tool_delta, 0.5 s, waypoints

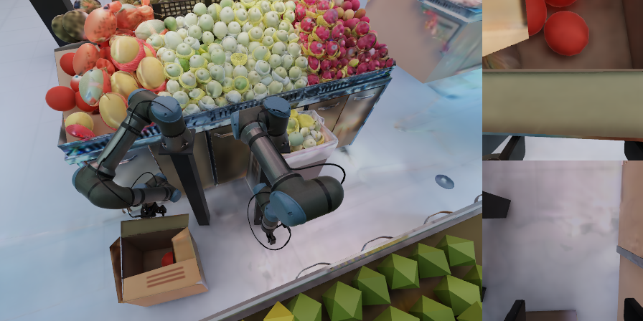R 138 1236 409, 1 100 0, 35 0 -94, 87. L -559 1419 583, 2 99 -14, -99 0 -17, 88. Camera 1891, 0 80 59, 100 0 0

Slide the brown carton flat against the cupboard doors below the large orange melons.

R500500500499499500500 L534501502499499500500
